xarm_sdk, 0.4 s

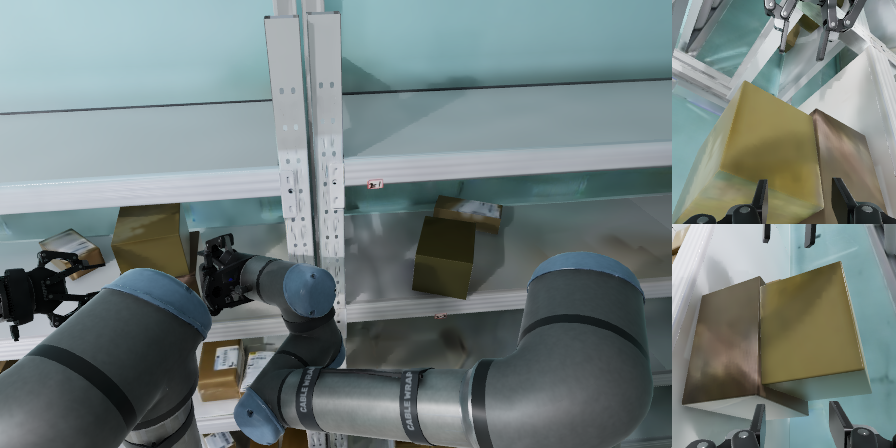R 481 284 159, 58 75 -31, 38 9 92, 48. L 439 475 159, 69 -66 -30, -54 -19 -82, 47. Camera -181 -5 696, 83 4 -55, 3 -100 -2
right.set_servo_cartesian([481.1, 284.2, 158.7, 108.6, -13.7, 137.8])
right.set_gripper_position(462)
left.set_servo_cartesian([438.5, 475.0, 158.8, -110.2, -29.0, -123.8])
left.set_gripper_position(455)

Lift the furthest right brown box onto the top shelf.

right.set_servo_cartesian([484.1, 292.5, 158.2, 108.4, -13.0, 138.5])
right.set_gripper_position(461)
left.set_servo_cartesian([438.3, 476.1, 158.8, -109.8, -28.7, -124.3])
left.set_gripper_position(450)
